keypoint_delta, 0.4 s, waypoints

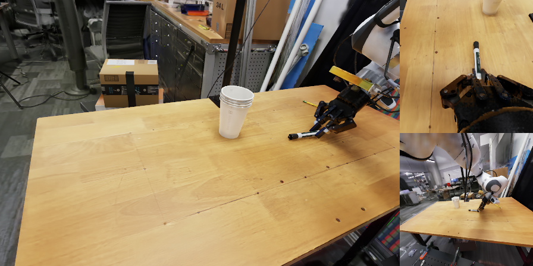R 406 368 603, -57 80 -19, -31 1 95, 17. Camera 383, 6 56 83, 99 -10 0

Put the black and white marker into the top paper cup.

R417341480579544552585541519
